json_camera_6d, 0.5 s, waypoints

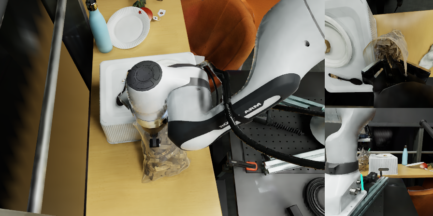R -22 83 766, 4 42 90, 4 90 -43, 16. Camera 879, -1 -46 -89
{"arm": {"position": [-0.022, 0.083, 0.766], "rotation": [0.998, -0.055, -0.014, 0.044, 0.904, -0.426], "gripper": 0.016}}

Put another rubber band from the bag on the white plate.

{"arm": {"position": [-0.020, 0.084, 0.773], "rotation": [0.999, -0.039, 0.003, 0.037, 0.903, -0.428], "gripper": 0.016}}
